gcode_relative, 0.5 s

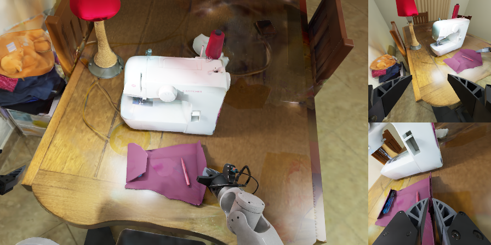R 419 -106 76, 69 38 -61, 16 -91 -39, 9. L 260 421 285, 76 -29 -58, -37 -93 -2, 90. Camera 3 2 1039, 53 0 -85, 15 -98 10

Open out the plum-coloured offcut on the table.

T1 G91 G1 X5.0 Y-27.1 Z-15.1 A23.5 B4.3 C1.0 S0.0
